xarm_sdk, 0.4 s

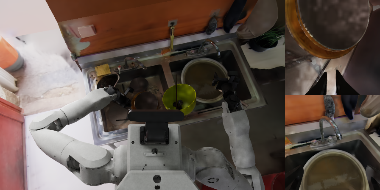R 498 -429 465, 93 -7 -37, -8 -100 -1, 89. L 409 124 152, -13 -51 -85, -65 -61 46, 13. Camera -10 51 1558, 33 -1 -94, 0 -100 1
right.set_servo_cartesian([497.7, -428.5, 465.0, -178.2, -68.2, -6.1])
right.set_gripper_position(843)
left.set_servo_cartesian([409.1, 124.2, 152.4, 151.5, -14.8, -39.1])
left.set_gripper_position(123)

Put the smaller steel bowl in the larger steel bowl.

right.set_servo_cartesian([497.7, -428.8, 465.3, -178.3, -68.2, -6.0])
left.set_servo_cartesian([431.9, 130.2, 164.4, 161.7, -20.6, -58.3])
left.set_gripper_position(120)
